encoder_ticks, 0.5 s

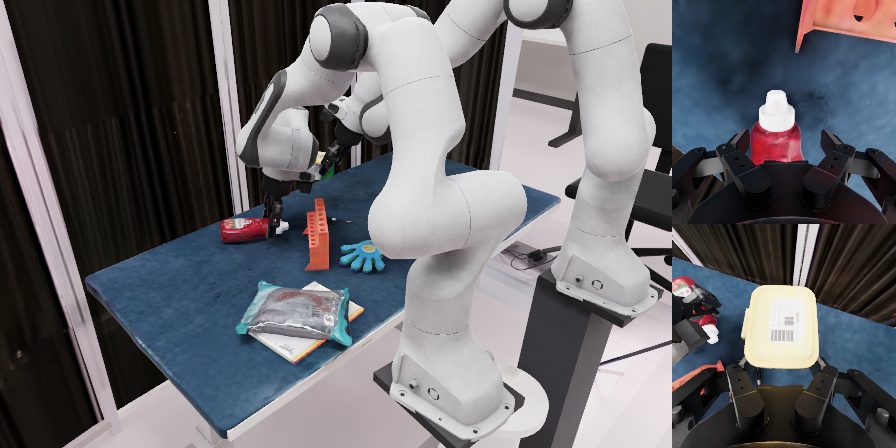R joints 21 24 3 -123 5 175 -53, 625 16 140, 42 21 -88, 44 -90 0, 65. L joints -14 34 9 -115 18 152 47, 615 227 27, 10 23 -97, -91 41 1, 85. Camera -463 809 735, 69 -52 -50, -60 -80 0
2281,2324,2081,650,2104,4039,1443,65,1890,2438,2152,735,2257,3782,2584,85

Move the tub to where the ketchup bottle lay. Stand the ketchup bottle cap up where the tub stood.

2281,2324,2081,650,2104,4039,1443,25,1893,2463,2152,763,2259,3784,2581,85
